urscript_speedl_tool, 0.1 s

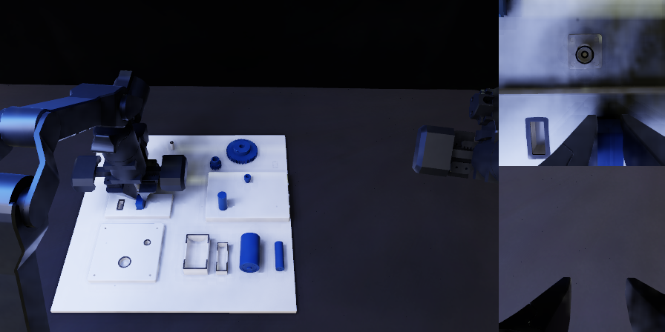R 314 493 441, 13 71 69, 98 0 -18, 27. L -202 672 512, 1 99 12, 100 -1 0, 9. Camera 705, 0 76 65, 100 0 0

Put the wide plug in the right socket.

speedl(in_tool([0.000, 0.000, 0.000, 0.00, 0.00, 0.00]), a=5) # right
rq_move(171) # right
speedl(in_tool([0.000, 0.000, 0.000, 0.01, 0.03, 0.00]), a=5) # left
rq_move(248) # left
